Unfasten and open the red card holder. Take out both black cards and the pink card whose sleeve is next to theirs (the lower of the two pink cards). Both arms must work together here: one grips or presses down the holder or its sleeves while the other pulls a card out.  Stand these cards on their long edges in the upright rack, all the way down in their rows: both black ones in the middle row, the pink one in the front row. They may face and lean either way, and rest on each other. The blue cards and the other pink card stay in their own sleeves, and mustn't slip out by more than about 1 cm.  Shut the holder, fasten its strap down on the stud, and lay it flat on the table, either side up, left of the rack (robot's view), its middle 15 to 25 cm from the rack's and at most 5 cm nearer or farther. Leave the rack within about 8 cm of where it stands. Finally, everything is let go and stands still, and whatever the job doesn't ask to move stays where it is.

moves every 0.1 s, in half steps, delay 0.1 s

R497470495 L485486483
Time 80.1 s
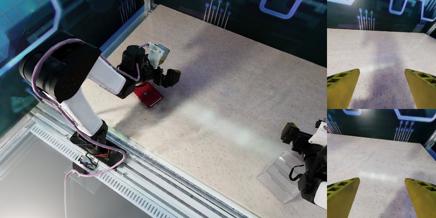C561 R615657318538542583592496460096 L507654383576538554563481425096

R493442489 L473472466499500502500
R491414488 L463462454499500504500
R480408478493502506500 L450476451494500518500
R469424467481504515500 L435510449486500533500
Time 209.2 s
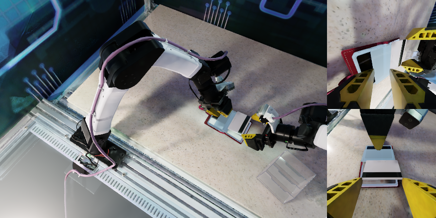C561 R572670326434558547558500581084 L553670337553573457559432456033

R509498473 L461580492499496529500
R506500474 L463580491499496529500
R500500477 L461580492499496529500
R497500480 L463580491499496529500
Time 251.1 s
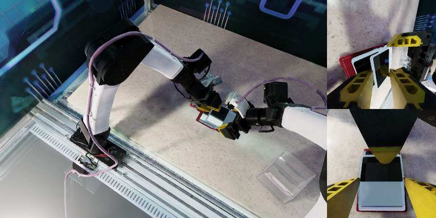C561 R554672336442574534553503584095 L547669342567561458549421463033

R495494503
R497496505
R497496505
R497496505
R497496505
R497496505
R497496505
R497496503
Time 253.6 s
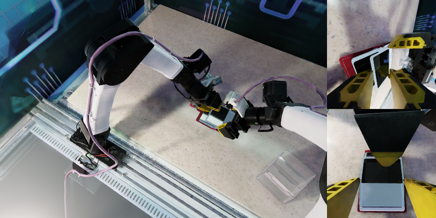C561 R553671335442574534553502585095 L547669342567561458549421463033

hold
hold
hold
hold
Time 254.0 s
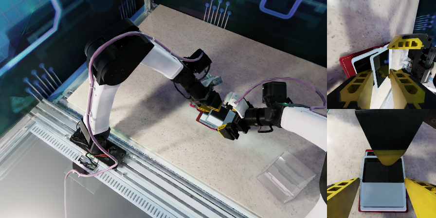C561 R553671335442574534553502585095 L547669342567561458549421463033

hold
hold
hold
hold
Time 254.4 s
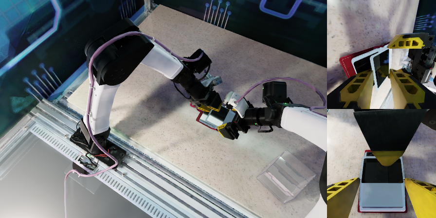C561 R553671336442574535553502585095 L547669342567561458549421463033

R500500500500498500495
R500500500500498500495
R500500500500498500490
R500500500500500500490
R500500500498500501490
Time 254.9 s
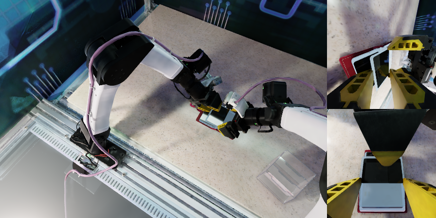C561 R553671336443574535553501585085 L547669342567561458549421463033

R499500498499500502491
R499500498499498502495
R499500498499498502495
R499500498499500502495
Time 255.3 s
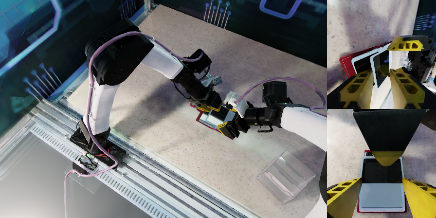C561 R553671336443574535553501585084 L547669342567561458549421463033

R499500498499500502505
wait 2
L499502498503500512500
L501504496504498522500
L501506496506498530500
L504504493506498531500
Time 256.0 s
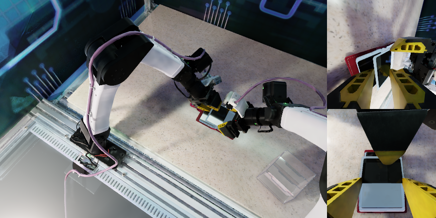C561 R553671336443574535553501585084 L546670344563568462557426463033

L508502481504502522500
L510504477499504513500
L512506476495504503500
L516508475494504502500
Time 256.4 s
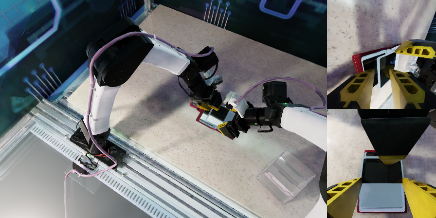C561 R553671336443574535553501585084 L546670344557575466564434461033

L509516473493502504500
L503526472492502508500
L494538470491502513500
L486550471490500517500
L477560469491500521500
L471568468490500525500
L467574467491498527500
L467572467491498527500
L462578466491498529500
L460582467490498532500
L456588466490498534500
L452592465491498536500
L447596464491498537500
L447598464489498538500
L447598464489498538500
L447598464489498538500
L447596464491498537500
L447596464491498537500
L447598464489498538500
L447596464489498538500
L447596464491498537500
L447598464489498538500
L447598464489498538500
R501502498 L447596464489498538500
R505504497 L447596464491498537500
R507506494 L447596464491498537500
R508508492 L447596464489498538500
R512508489 L447596464489498538500
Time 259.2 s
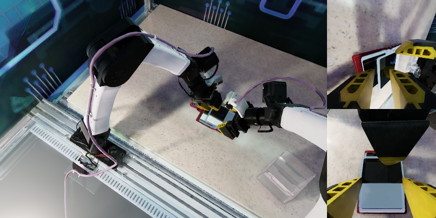C561 R553671336442573535553502585084 L546671344556575466564434460033

R515508488 L447596464491498537500
R517508485 L447596464491498537500
R521508484 L447598464489498538500
R522508482 L447596464489498538500
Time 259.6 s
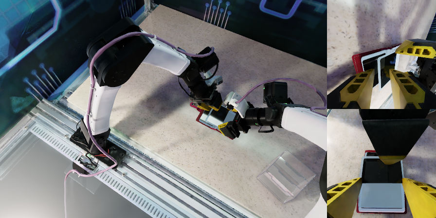C561 R553671336441573535552501585084 L546671344556575466564434460033

R524506481 L447598464491498537500
R526506479 L447598464489498538500
R529504478 L445598465491498537500
R531504475 L445598465491498537500
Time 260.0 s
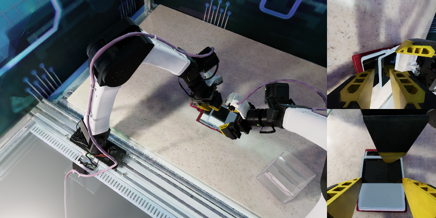C561 R554672335440572535551502586084 L546671344557575466563434460033

R533504475497502495500 L446598467492496539500
R535502474497502495500 L444598467490496540500
R534502473496504493500 L444598467490496540500
R530502474496504493500 L442598468490496540500
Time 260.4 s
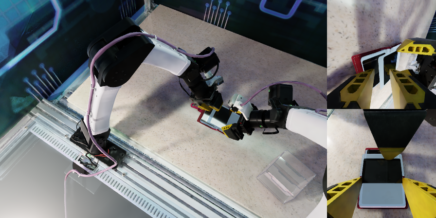C561 R556672334439571535551502586084 L547671344557575466563434460033

R525502477496504493500 L442598468490496540500
R520500480496504493500 L442598468492496539500
R518500481496504491500 L442598468492496539500
R518500481496504491500 L441598466490496540500
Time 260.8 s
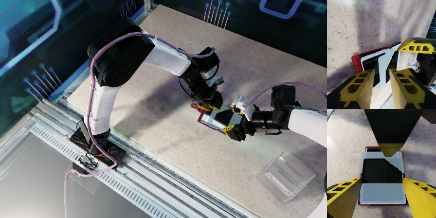C561 R557672333439571535551502586084 L547671344557575466563433460033

R518500481496504491500 L442598468490496540500
R518500481496504493500 L442598468490496540500
R512502484496502493500 L442598468492498539500
R505502488497502495500 L440598468492498539500
R502504491 L440598468492496541500
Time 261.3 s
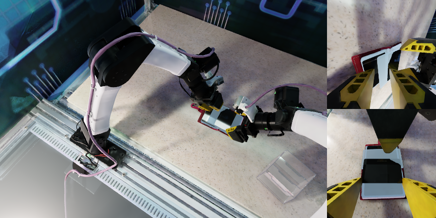C561 R559671332440572535552502585084 L547671344557574465563433461033

R502504491 L440598468492496541500
R500504494 L440598468492498539500
R500504494 L440598468492496539500
R498504494 L440598468492496541500
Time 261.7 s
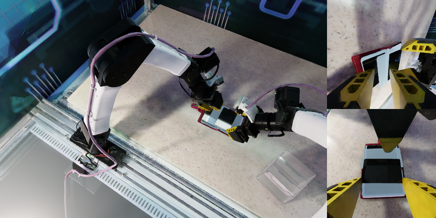C561 R559671332441573535553501585084 L547671344557574465563433461033

R499504496 L440598468492496541500
R499504496 L440598468492496541500
R499504496 L440598468492496539500
R499504496 L440598468492498539500
R499504498501502504500 L445584471491496537500
R501504498504506509500 L450572474492496533500
R499506498505504513500 L453560477491496529500
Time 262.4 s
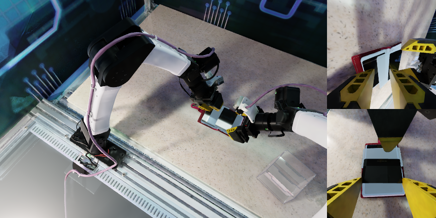C561 R560671331442573536554501584084 L547671344557574465563433461033

R498504501508502516500 L458548480492496525500
R493504504509500520500 L462536483493496520500
R490502509513498519500 L465528484492496517500
R489498515513498517500 L466526482492496517500
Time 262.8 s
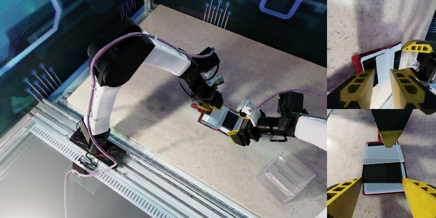C561 R561672329439569538556504583084 L547670344557574465563433461033

R493498520514498513500 L471518483491496515500
R496498524513500509500 L473512484493496512500
R498500523512500507500 L476508486492496510500
R498500525512500505500 L478504485492496508500
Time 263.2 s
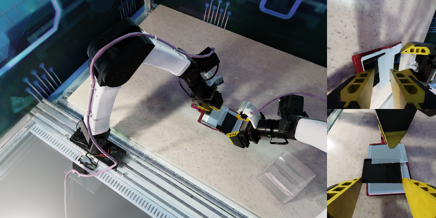C561 R559672328436567537554505584084 L547670344557575466563433460033

R500500525511500503500 L482498488491496506500
R500500525511500503500 L485494489492496502500
R502500522509500504500 L488490493492496500500
R504500522509502502500 L490490492492496500500
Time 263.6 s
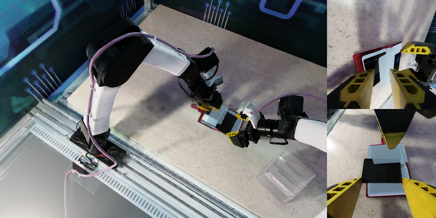C561 R559672329434565538554505584084 L546670344557575466564434461033

R505500517506502498500 L494490491492496500500
R505500513 L494490491492496500500
R506500507 L494490491492496500500
R505500505 L494490491492496500500
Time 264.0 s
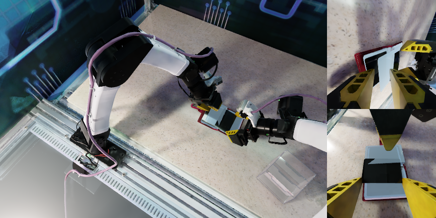C561 R559672330434563540554503584084 L546670344557575466564434461033

R505500503 L494490491492498500500
R505500503 L496490491494498500500
R505500503 L498492492
R503500503 L500492494
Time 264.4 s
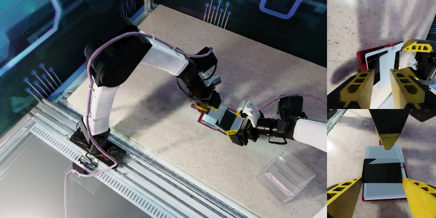C561 R559672330434563540554503584084 L544670343556575466565434463033

R503500503 L502492493
R503500503 L503492495
L503492495
L505494497
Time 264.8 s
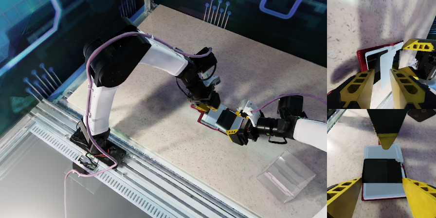C561 R559672331434564541554502584084 L544670343556575466566434464033

L505494497
L505494497
L505494497
L506494498
L506494498
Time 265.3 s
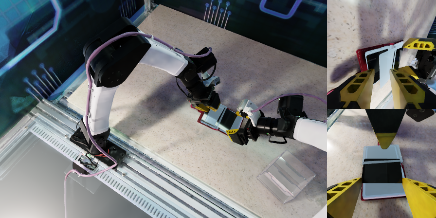C561 R559672331435564541555502584084 L544670343556575465566434464033

L506494500
L506494500
L504496501
L504496501
L504496501
L504496501
L505496503
L514494496501500496500
L521494493500500494500
L529494491500500494500
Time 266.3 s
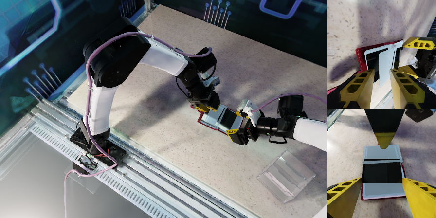C561 R559672331435564541555502584084 L544670343556575465567434465033

L536494488502500491500
L540496486502502491500
L541498489504502493500
L536504495503500495500
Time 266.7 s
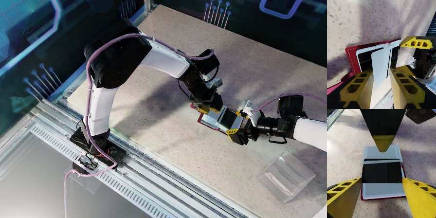C561 R559672331435564541555502584084 L547669339557574464565433465033

L535510499503500495500
L528520503504498499500
L520530505504498501500
L514538505503498505500
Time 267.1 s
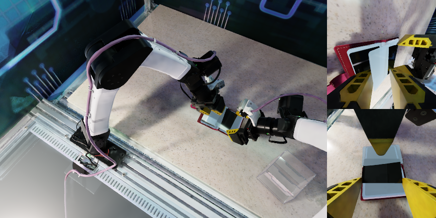C561 R559672331435564541555502584084 L548670338557573463565432466034

L508546506504498509500
R503500497 L503550505505498511500
R507500494 L499552504505498511500
R510498491 L499552504505498511500
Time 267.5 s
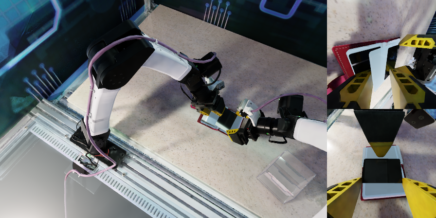C561 R559672331435564541555502584084 L548670338557573463565432466034

R514498490503500503500 L499550504505498511500
R516496490 L499550504505498511500
R515494488503498505500 L497552505505498513500
R514494484503498505500 L495552505504498514500
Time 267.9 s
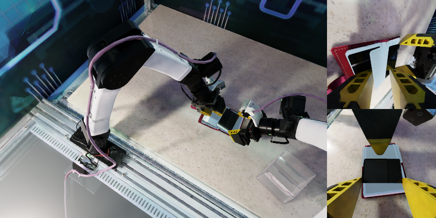C561 R562672330436565541556503583084 L548670338558573463565432465034

R512492482503496505500 L495552505504498514500
R506490484503496505500 L493550504504498514500
R506488482503496505500 L492550502504498514500
R506486482505494505500 L493548504504498514500
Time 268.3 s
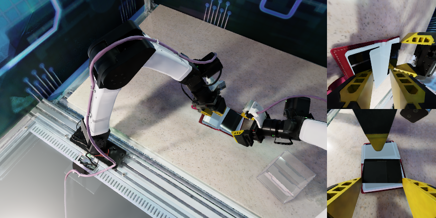C561 R565673330436565542556502583084 L549670338558573463564432465034

R508486481505494505500 L493548504504498514500
R502484485505494505500 L493548504504498514500
R496484486506496507500 L493548504504498514500
R493484489506494507500 L491548504504498514500
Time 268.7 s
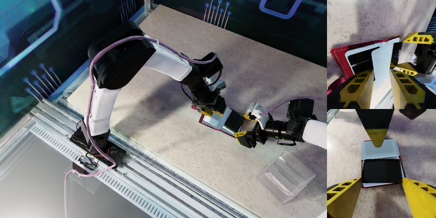C561 R566673329437565541556502583084 L549670338558573463564432465034

R491482490506496507500 L491548504504498514500
R491484490506496507500 L492548502504498514500
R491484490506496507500 L492548502504498514500
R494484491505496505500 L493548504504498514500
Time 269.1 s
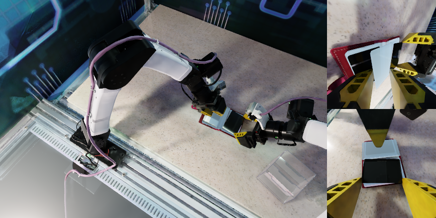C561 R566673328435564541556503583084 L549670338558573463564432465034

R495484495505496503500 L493548504504498514500
R498488499 L492548502504498514500
R498494499 L493548504504498514500
L493548504504498514500
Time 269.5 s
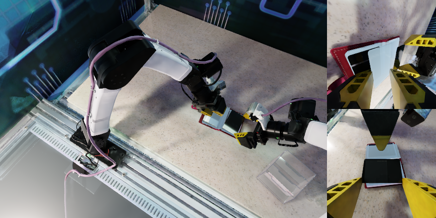C561 R565671328434562542554501584084 L549670338558573463564432465034

L493548504504498514500
L493548504504498514500
L492548502504498514500
L493548504504498514500
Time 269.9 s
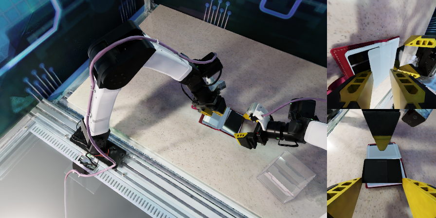C561 R565671327433562541554502584084 L549670338558573463564432465034

L493548504504498514500
R505480497496506499500 L498540501503494505500
R509458494492510500500 L506530498503492497500
R513440486487520499500 L508520500503494497500
R518436483481526499500 L508512500502494501500
R522442474471536499500 L506502500503496505500
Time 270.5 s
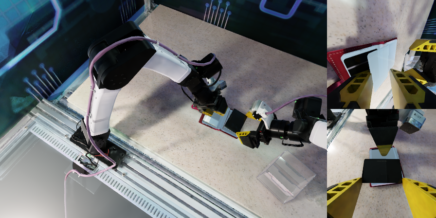C561 R566661326435562544558503581084 L550670338561571464562429466034

R525454462463544499500 L509494504503496505500
R530460455456548499500 L513484501505498505500
R533464450454552499500 L513476501505498505500
R532476448452552500500 L516470500
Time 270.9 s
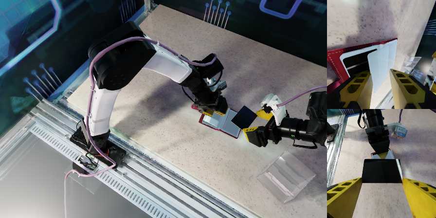C561 R568651320442567547572514568084 L551670337559572465564431467034

R532482448452554500500 L521464501
R533488452452554498500 L525464500
R534490456454554498500 L527464499
R536492457455554495500 L523468502
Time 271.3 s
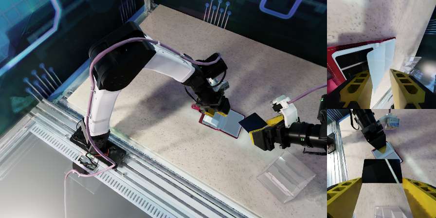C561 R571647312451575544584528547084 L552668336558573465565432467034

R539488461457554495500 L518472506
R541484460461554494500 L515476509505498497500
R541484460461554494500 L515476509505498497500
R541486458461554494500 L515476509505498497500
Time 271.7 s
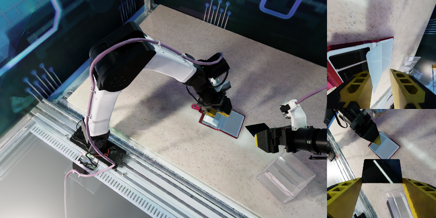C561 R574645305459583539591535521084 L553668336558573465566432467034

R539486459461554492500 L515476509505498497500
R540488456461554492500 L514480507505498497500
R540488456461554492500 L507486502
R542490454461554492500 L502490501
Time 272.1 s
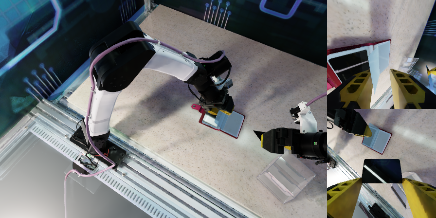C561 R577642298468590530592537490084 L554666337559573467565432466034

R539492453461554492500 L501494502
R539496451461552492500 L502496501
R539498451460552490500
R541502450460552490500
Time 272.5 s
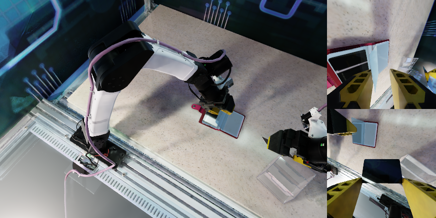C561 R580642292472593522588534466084 L554665337559573467565432466034

R539504451460552490500
R539506453462550489500
R536508457464544489500
R534508462468538490500
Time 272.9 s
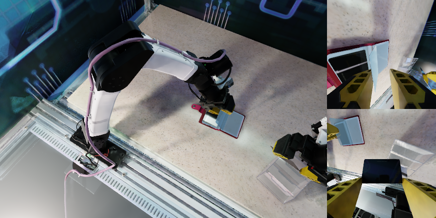C561 R582643285475596513577528443084 L555665337559573467565432466034

R528506474475526490500
R527506478477522490500
R527508478477520490500
R529508478477522490500
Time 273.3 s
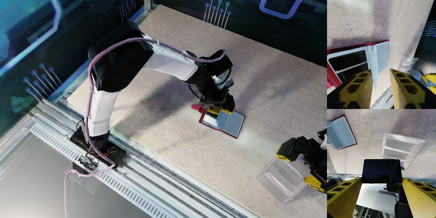C561 R583643282476597508571523433084 L555665337559573467565432466034

R529510478475522492500
R527512476475522492500
R526510481477516491500
R523508486481512490500
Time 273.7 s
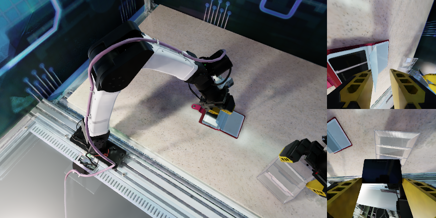C561 R585643280476597505565520426084 L555665337559573467565432466034

R522508488483508490500
R520508491485506491500
R520506491485504491500
R521506493487504491500
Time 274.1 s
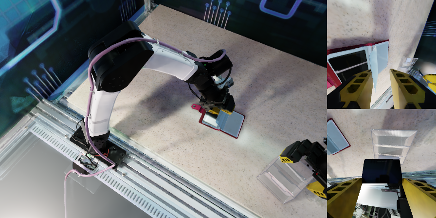C561 R585644279477597503563518425084 L555665337559573467565432466034

R519506493490504492500
R513502495492502494500
R507500496495500495500
hold
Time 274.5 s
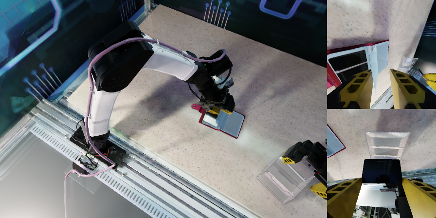C561 R587644278480598499563512423084 L555665337559573467565432466034

hold
hold
hold
hold
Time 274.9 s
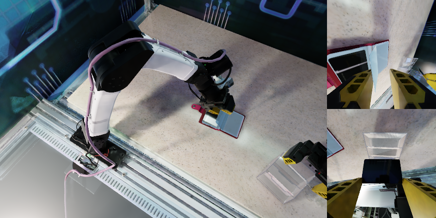C561 R588644278481598498563511423084 L555665337559573467565432466034

R501512504497500503500 L507496496500500500512
R502522506489500507500 L514492492499502498512
R504530507486500510500 L522490488500502500507
R504530509486500510500 L521492486
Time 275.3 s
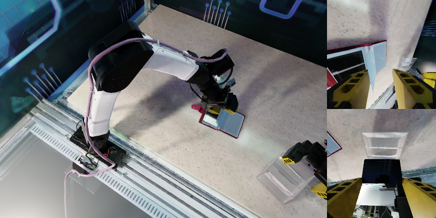C561 R588648278477597491562508422084 L558662336561572467563431465045

R503530510486500510500 L523500484
R503530512486500510500 L523512484498498507500
R503534512486500510500 L523524484496498509500
R503536512484500510500 L525536483497498511500
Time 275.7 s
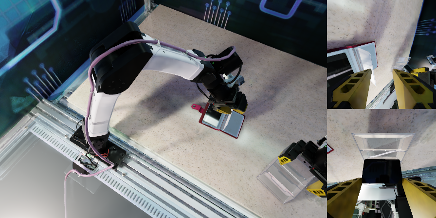C561 R588652279473595483562504422084 L563657333563570467560429463046

R503534512486500510500 L521550484498496517500
R503532512486500510500 L517556485502496522500
R500528506489500507500 L514558490504496522500
R499524504491500506500 L511558493504496522500
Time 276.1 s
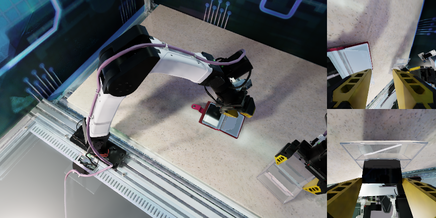C561 R589658281468591474562499421084 L568659330561573467562431463046

R499516502495500505500 L501562498504496522500
R499510502 L498564501503496520500
R497504503 L494564502501496518500
R499504502 L492562502500496515500
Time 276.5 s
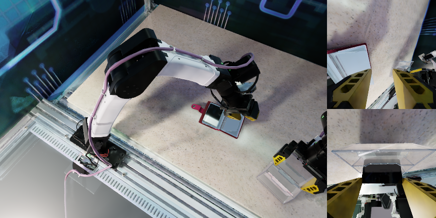C561 R589659281467590472562498421084 L570662329558576469565435462046

R499504502 L487548505499496513494
R499504502 L485536506499498511494
R497504503 L483532506498498509500
R499502502 L481526507498498509500
